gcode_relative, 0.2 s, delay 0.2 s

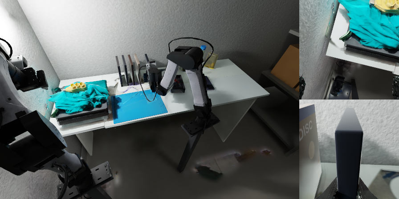R 449 -223 114, 95 -30 -7, -30 -95 5, 14. L 275 357 314, 48 1 -88, 1 -100 -1, 94. Camera -275 158 669, 62 -33 -72, -47 -88 0

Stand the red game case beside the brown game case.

T1 G91 G1 X2.0 Y0.9 Z-5.3 A0.0 B0.0 C0.0 S0.0
